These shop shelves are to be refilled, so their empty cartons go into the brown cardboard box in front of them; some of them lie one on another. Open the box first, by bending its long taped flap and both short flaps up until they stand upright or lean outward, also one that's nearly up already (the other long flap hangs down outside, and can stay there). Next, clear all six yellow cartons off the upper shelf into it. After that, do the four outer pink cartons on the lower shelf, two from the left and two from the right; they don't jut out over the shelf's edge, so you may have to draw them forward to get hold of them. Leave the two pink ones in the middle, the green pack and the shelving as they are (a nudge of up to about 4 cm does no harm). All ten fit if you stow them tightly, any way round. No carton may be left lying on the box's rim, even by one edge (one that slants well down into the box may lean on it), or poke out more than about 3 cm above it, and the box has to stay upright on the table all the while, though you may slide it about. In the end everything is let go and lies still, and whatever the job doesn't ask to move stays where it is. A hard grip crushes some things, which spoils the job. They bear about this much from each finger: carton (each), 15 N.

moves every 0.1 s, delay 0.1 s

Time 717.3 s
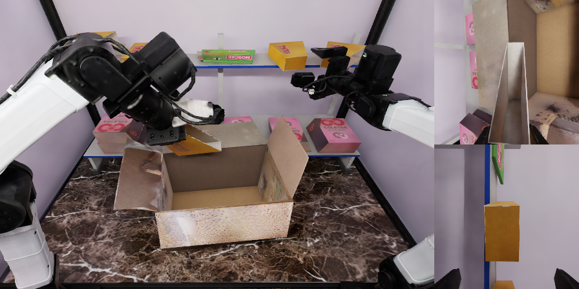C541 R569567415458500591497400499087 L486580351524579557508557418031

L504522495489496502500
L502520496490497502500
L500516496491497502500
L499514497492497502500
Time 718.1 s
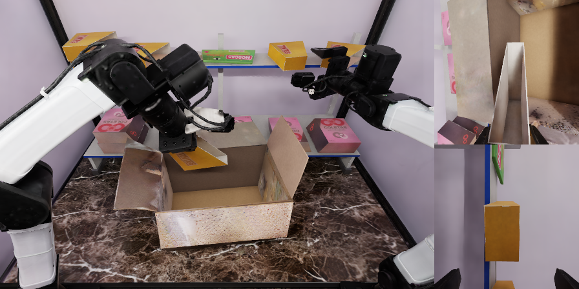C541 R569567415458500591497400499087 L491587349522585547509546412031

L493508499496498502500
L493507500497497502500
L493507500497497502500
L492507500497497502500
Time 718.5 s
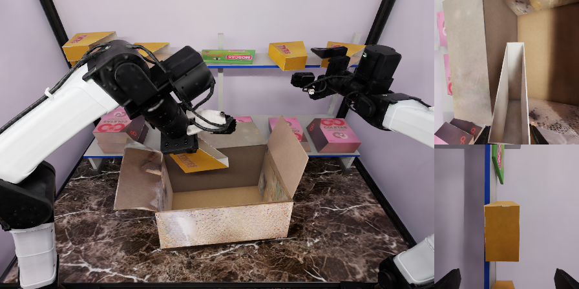C541 R569567415458500591497400499087 L491587349522586546509545411031

L493507500497498502500
L493506500498498502500
L495502499
L496499498
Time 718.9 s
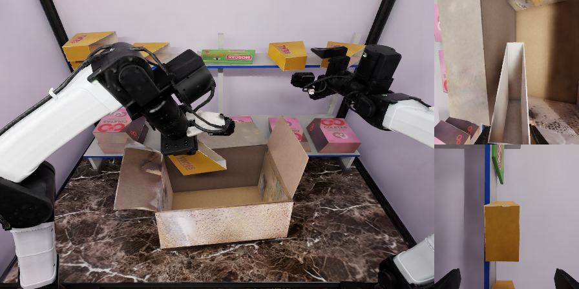C541 R569567415458500591497400499087 L490590349519588544510543410031

L497497499
L498496499
L498495499
L499495499
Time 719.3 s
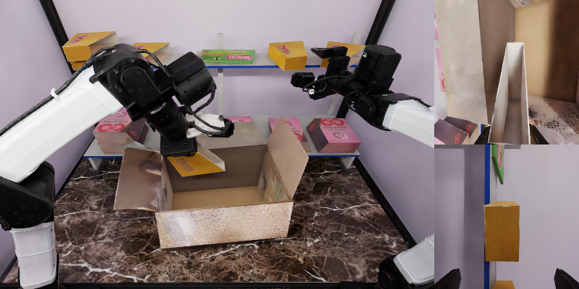C541 R569567415458500591497400499087 L489590349518588544510542410031

L499496500
L500497500
hold
hold
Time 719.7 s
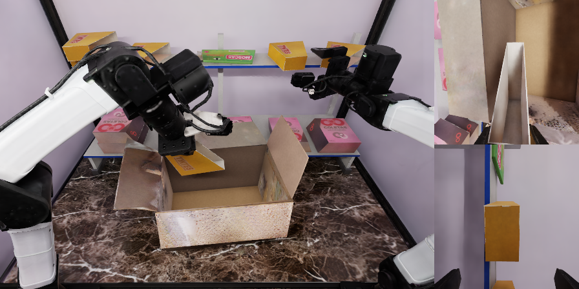C541 R569567415458500591497400499087 L489589349519588544511543410031

hold
R495500509 L501514506498499503500
R491499518 L500528511496498505500
R490499519 L500531512495498505500
R488502522 L502538516494498506500
R486502522499499500500 L506537517495498504500
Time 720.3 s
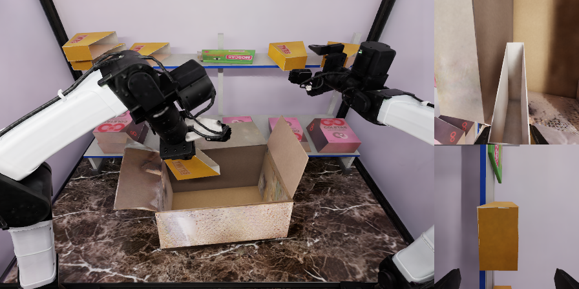C541 R568566420458500591497400498087 L487595351513590541511540409031

R487498518 L508533514496499504500
R485499520 L508542516494499506500
R484502521 L508547517493499507500
R485502518 L507545516493499507500
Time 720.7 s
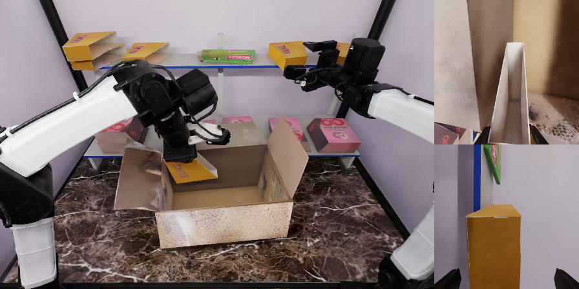C541 R566565426457499590498400497086 L487602355510592538513537408031

R488505514498500500485 L506550517493499507500
R491507509497500500485 L507550517493500507500
R495504503498501500463 L505550516493500506500
R496503499498501500472 L505550517493501506500
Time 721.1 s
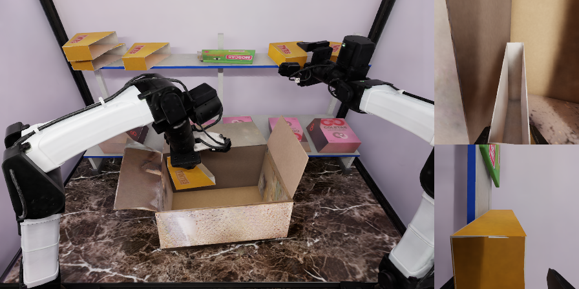C541 R564565431457499590498400497067 L487613359503594533515533407031

R496504498498500500467 L503546513493502504500
R496504498498500500484 L503540511494502503500
R495504498498500500489 L502536510494503502500
R495503498 L503535510494503501500
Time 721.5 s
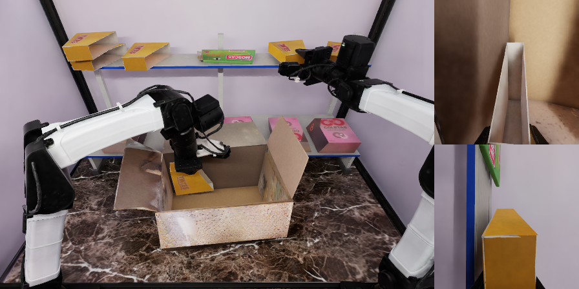C541 R564565431457499590498400498032 L486622363500596529516529405031

R495503497 L503531507495503502519
R496502498 L503526504496503502519
R498501498 L504521501497503503514
L503519500497503503500
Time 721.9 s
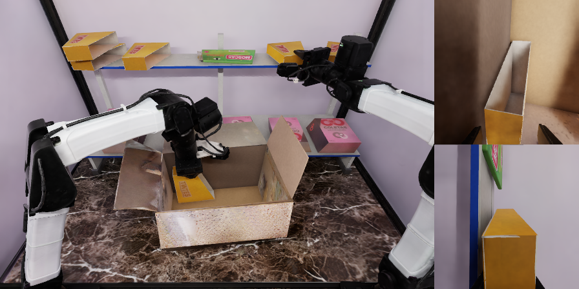C541 R563566431457500590497400499031 L486626365501596528516527405049

L502518500497503503500
L502518499496503503500
R500495496 L501517499496503503500
R501490493 L500512499497502503500
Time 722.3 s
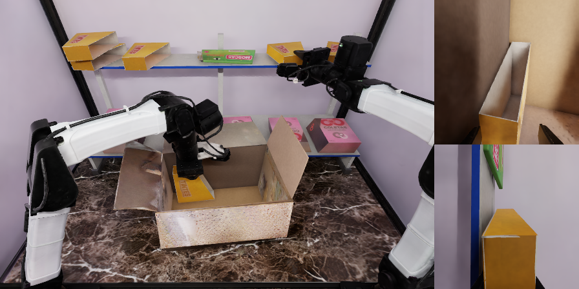C541 R563566431457501590497400500031 L486628365501596527515526405050

R501486491 L499496497
R501480488 L499485495
R495473476499500501500 L499479494
R489470465496499501500 L499473492
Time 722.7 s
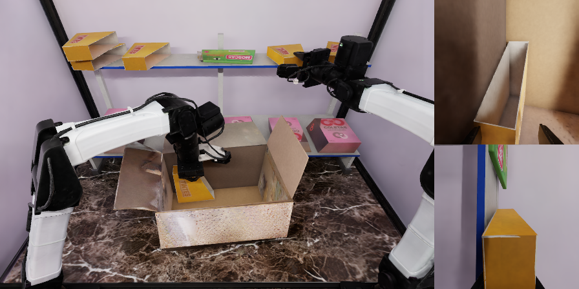C541 R563567429457504590497400503031 L487629365499597525513525404050

R484467456493499501500 L499469491
R489470464495499501500 L498474492
R491476466493500500500 L491471490503500501500
R491485466491500500500 L483466487506500502500
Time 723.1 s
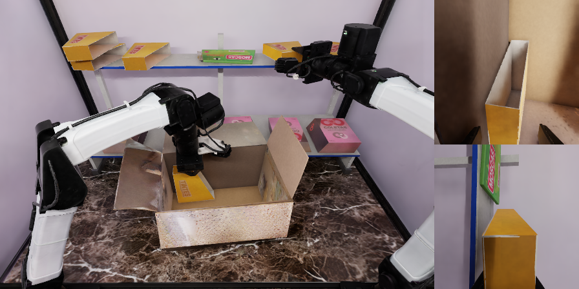C541 R557561419455508589497400507031 L487623365500597525513525404050

R486491463487500499500 L478457486509500502500
R488492469490500499500 L480456487509500500500
R489490467490500500500 L474450491512500500500
R490493465489501500500 L468449495514500500500
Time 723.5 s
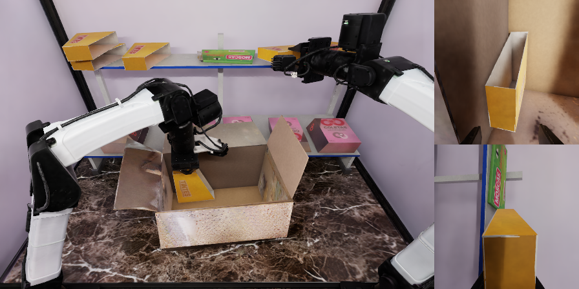C541 R552558408454518587495402518031 L483618363498596528512528405050

R486495460487500500500 L463450497515500502500
R488494467490500500500 L469459497512500502500
R489498468489500500500 L468459502514500501500
R488504469487501500500 L465461507515500502500
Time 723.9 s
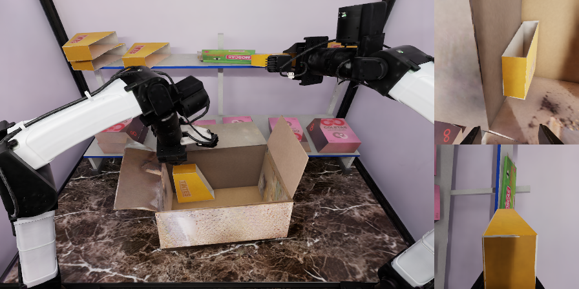C541 R546557398452527584494404528031 L477608362498593537510537408050

R482509465484500500500 L459459512517500502500
R485507472488500501500 L467461512516499500500
R486511474486500500500 L467460515517499499500
R486517475485501500500 L467461517518500500500
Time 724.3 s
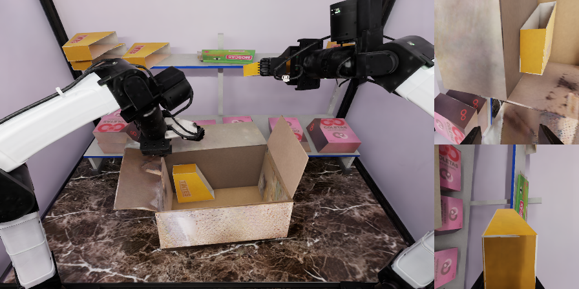C541 R539559387451538579493408540031 L468601365496589546508546412050

R481518470483501500500 L462462520520499500500
R482516478486500500500 L470465516517499499500
R482522480485501499500 L470462517519499499508
R483526481483501498500 L470460520520499499508
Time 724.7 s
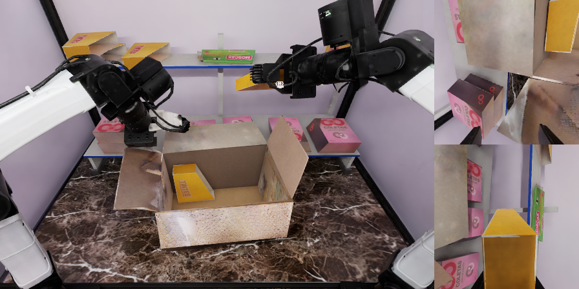C541 R534562378449547572493414551031 L459596369495583556507556417052

R479528476482501498500 L464461523521499500505
R476530471480500498500 L460457526523498500505
R479531471480501498500 L461454526525499499505
R482532472480501498500 L463453525526499499500
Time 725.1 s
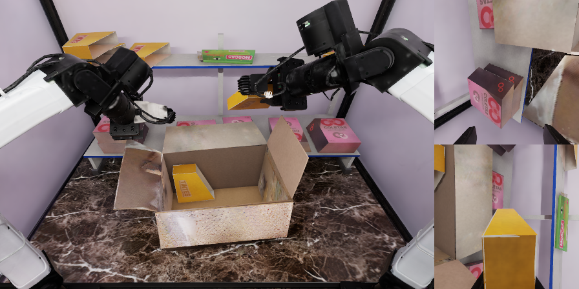C541 R527569369449559563491423564031 L449591376494575566507566425061

R484533474480502497500 L463453526526499500505
R485534475479502497500 L464452526526499500505
R485534476480502497500 L465452526526499500500
R485538478479501496500 L466452525526499500505
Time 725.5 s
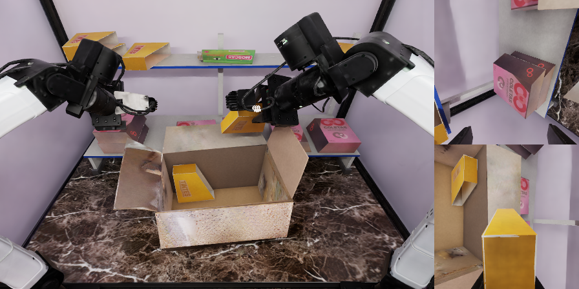C541 R523577361452570553490436576031 L438584383492562578505578438067

R484541479478500496500 L467451524527500499505
R484542481478500496500 L470451522526501499500
R488531486483499498500 L470450521527501499505
R492520490489499499500 L470447521528501499505
